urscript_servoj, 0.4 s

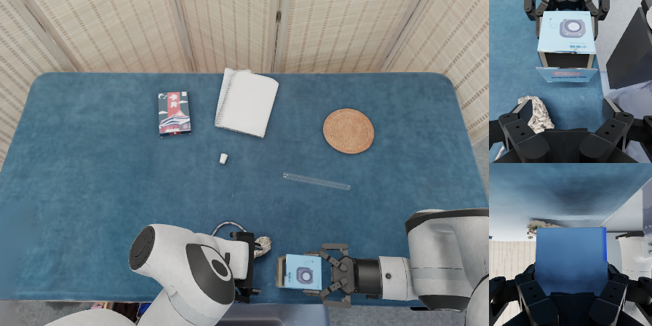R joints -1 21 -21 -156 71 97 -44, 276 -145 83, 2 96 -27, -100 3 0, 69. L joints -44 -4 5 -161 -90 153 92, 279 -26 95, -2 -57 -82, -100 3 1, 85. Camera 230 -7 857, 38 3 -92, 5 -100 -1
servoj([-0.0166, 0.3663, -0.3676, -2.7295, 1.2364, 1.6948, -0.7613]) # right
rq_move(48) # right
servoj([-0.7711, -0.0641, 0.0864, -2.8059, -1.5720, 2.6723, 1.6039]) # left
rq_move(0) # left

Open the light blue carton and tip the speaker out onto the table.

servoj([-0.0166, 0.3646, -0.3676, -2.7295, 1.2364, 1.6948, -0.7608]) # right
servoj([-0.8154, -0.0863, 0.0402, -2.7675, -1.5292, 2.7074, 1.4639]) # left
